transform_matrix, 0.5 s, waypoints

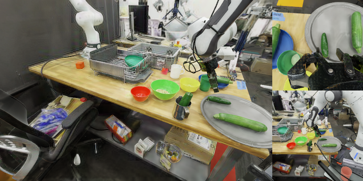R 512 -120 91, -38 -35 -85, -63 77 -3, 53. Camera 186 519 444, 74 -39 -55, -45 -89 2
matrix: -0.670 -0.635 -0.384 0.512 -0.530 0.772 -0.351 -0.120 0.520 -0.032 -0.854 0.091; gripper: 0.053

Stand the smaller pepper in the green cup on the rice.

matrix: -0.666 -0.637 -0.388 0.522 -0.551 0.771 -0.320 -0.116 0.503 0.001 -0.864 0.086; gripper: 0.052
